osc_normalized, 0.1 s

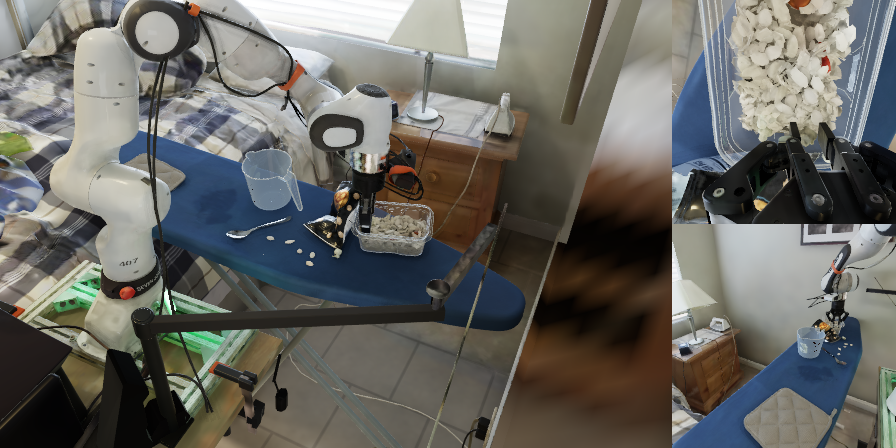R 354 -404 48, -5 -2 -100, -96 -27 5, 26. Camera -690 -792 914, 72 32 -61, 41 -91 0

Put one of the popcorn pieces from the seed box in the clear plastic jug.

[0.003, 0.000, -0.006, 0.002, -0.002, -0.002, 0.48]
